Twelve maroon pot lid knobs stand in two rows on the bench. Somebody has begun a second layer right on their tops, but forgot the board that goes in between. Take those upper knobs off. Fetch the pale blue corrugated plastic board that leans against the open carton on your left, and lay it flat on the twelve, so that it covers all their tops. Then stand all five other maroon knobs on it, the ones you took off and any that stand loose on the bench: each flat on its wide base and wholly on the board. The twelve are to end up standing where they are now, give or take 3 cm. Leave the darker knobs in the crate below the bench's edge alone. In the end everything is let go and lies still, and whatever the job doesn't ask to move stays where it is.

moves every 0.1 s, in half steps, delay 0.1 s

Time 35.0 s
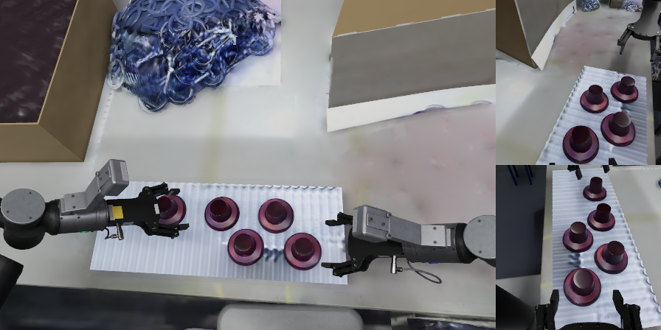C565 R520677288423562514518500598069e619635214 L451677307575562523529500404069e378627213

hold
hold
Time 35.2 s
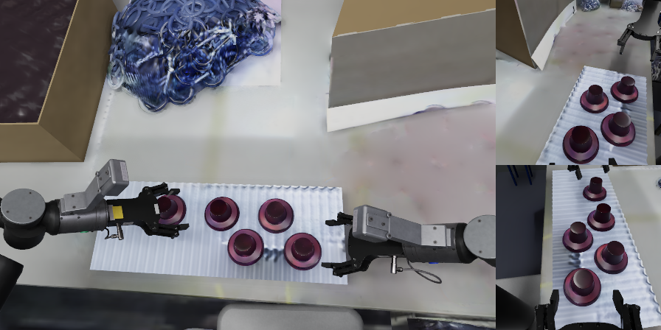C565 R520677288423562514518500598069e619635214 L451677307575562523529500404069e378627213

hold
hold
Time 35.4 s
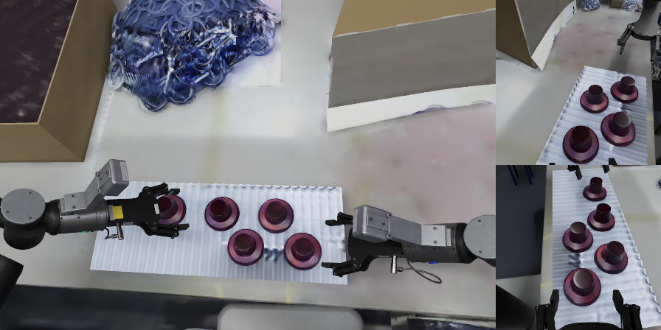C565 R520677288423562514518500598069e619635214 L451677307575562523529500404069e378627213

hold
hold
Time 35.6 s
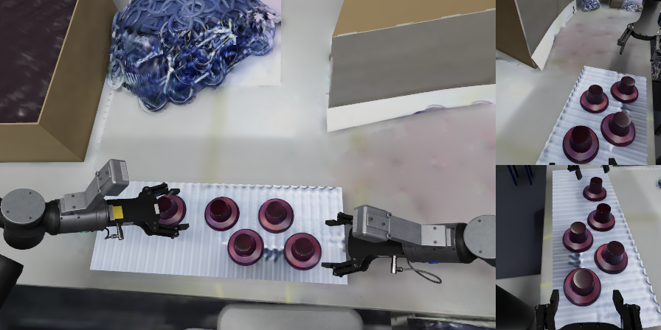C565 R520677288423562514518500598069e619635214 L451677307575562523529500404069e378627213

done
